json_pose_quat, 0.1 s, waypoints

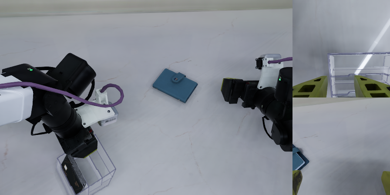R 389 -276 83, 89 19 -42, 13 -98 -16, 95. L 228 127 79, 8 -19 -98, -86 -50 3, 34. Camera -98 -5 710, 58 -2 -82, -3 -100 0
{"right": {"position": [0.389, -0.276, 0.083], "rotation": [0.102, -0.844, -0.015, -0.527], "gripper": 0.095}, "left": {"position": [0.228, 0.127, 0.079], "rotation": [0.062, 0.863, -0.495, 0.082], "gripper": 0.034}}

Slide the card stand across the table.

{"left": {"position": [0.239, 0.122, 0.067], "rotation": [0.063, 0.860, -0.495, 0.106]}}
